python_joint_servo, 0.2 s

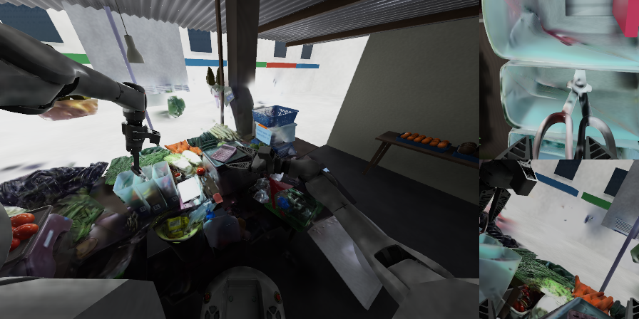R joints -59 -28 -17 -103 9 -1 44, 462 55 371, 46 88 -9, 82 -39 41, 104. L joints -48 35 155 -58 -41 36 -64, 461 554 316, 0 37 -93, -86 -48 -19, 41. Base. Camera -99 25 722, 83 0 -55, 0 -100 0
right.servo_j([-1.027, -0.492, -0.301, -1.799, 0.162, -0.017, 0.773])
right.gripper.move(0.104)
left.servo_j([-0.844, 0.603, 2.706, -1.016, -0.723, 0.632, -1.115])
left.gripper.move(0.041)
base.move(0.000, 0.000, 0.000)

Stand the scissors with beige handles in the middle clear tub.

right.gripper.move(0.105)
left.servo_j([-0.815, 0.596, 2.700, -0.999, -0.725, 0.626, -1.110])
left.gripper.move(0.035)
